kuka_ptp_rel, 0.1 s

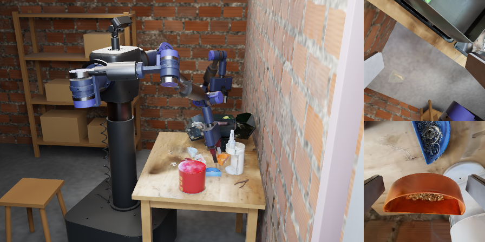R joints 4 89 -28 -62 91 64 -101, 551 -74 112, 28 -5 -96, 0 100 -6, 88. L joints 45 62 -80 -110 -56 145 -10, 415 482 236, -5 0 -100, -66 -75 3, 90. Camera 934 -1680 909, -32 88 -34, 94 34 0

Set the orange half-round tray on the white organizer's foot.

R: PTP_REL {A1 -0.60, A2 -0.72, A3 0.42, A4 -0.06, A5 -0.16, A6 -2.15, A7 -5.68}
R: GRIP(85.7)
